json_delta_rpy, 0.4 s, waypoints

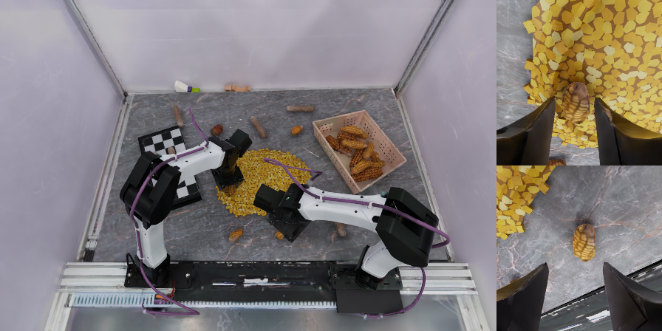R 137 -63 51, 23 -6 -97, -67 -74 -11, 55. L 291 103 29, 21 10 -97, 41 -91 -1, 36. Camera -153 0 959, 49 4 -87, 1 -100 -4

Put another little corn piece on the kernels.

{"right": {"position": {"x": -0.5, "y": -4.7, "z": -25.4}, "rotation": {"roll": -4.1, "pitch": 2.2, "yaw": 0.1}}, "left": {"position": {"x": 1.5, "y": -1.6, "z": 3.6}, "rotation": {"roll": -0.1, "pitch": -0.1, "yaw": -0.5}, "grip": 0.43}}
